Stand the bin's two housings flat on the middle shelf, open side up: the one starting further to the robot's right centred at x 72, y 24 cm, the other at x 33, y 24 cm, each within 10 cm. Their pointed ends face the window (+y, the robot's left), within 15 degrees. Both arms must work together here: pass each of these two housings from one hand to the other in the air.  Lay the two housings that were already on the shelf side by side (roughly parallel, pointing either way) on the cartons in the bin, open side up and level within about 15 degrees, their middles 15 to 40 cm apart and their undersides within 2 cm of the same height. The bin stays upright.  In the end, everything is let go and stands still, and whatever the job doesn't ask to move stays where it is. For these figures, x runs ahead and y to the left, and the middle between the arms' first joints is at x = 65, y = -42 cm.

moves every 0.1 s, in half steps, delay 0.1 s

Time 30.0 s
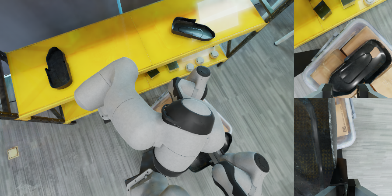C577 R587716206473594480545494411002e567574153 L559726310495599490600505499030e518594244

R468526617501528501498 L487446501489434494500
R466522627501530501498 L487444501490434493500
R465518625501530501498 L487444504493434493500
R465510625501530501498 L487446504495436491500
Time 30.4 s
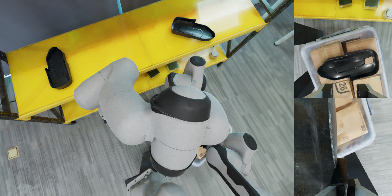C577 R579721230469594486526495403002e576583163 L557714312507598483587503548030e513582248

R462504625501530501498 L487446501495436491500
R461496626501530501498 L486446503496434490500
R461490626501530501498 L487444504497434489500
R465484614501526501498 L486446503499436490500
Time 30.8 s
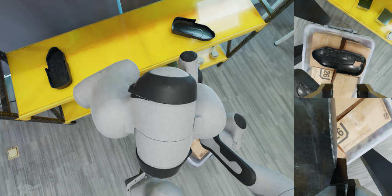C577 R571721257466594495503496400002e582590177 L555703313522597486553500585030e504570252

R470482604503524500498 L487448501499438490500
R476484579503520500498 L491458503500450492500e450466509
R479488562501514501498 L493466501502460493500e460476508
R491494528501508501498 L496482501502480496500
